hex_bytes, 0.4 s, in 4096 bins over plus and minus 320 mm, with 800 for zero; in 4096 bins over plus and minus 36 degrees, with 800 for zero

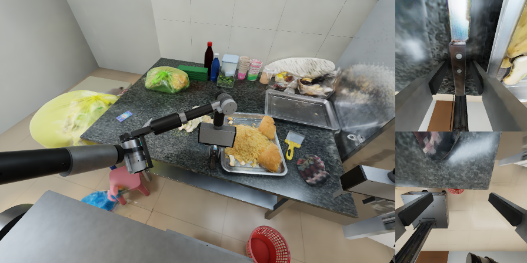R 517 554 184, 2 100 3, 97 -2 -26, 82. L 77 644 414, -3 98 -20, 98 0 -18, 33. Base. Head 16 50. Camera 658, 0 75 66, 100 0 0

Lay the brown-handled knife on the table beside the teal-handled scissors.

8008008008008008000007E77ED7D781D7E47FEFFF800800800800800
